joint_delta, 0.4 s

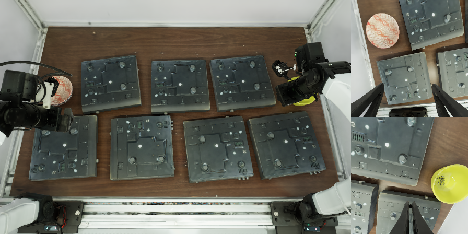R joints 7 100 77 -54 -4 -13, 362 -346 110, 21 7 -97, 34 -94 0, 4. L joints -8 72 62 -61 0 0, 265 362 162, 32 -4 -95, -13 -99 0, 88. Camera -1 6 861, 36 0 -93, 0 -100 0

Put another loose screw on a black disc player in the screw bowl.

R406554565505467441496 L500500500500500500501
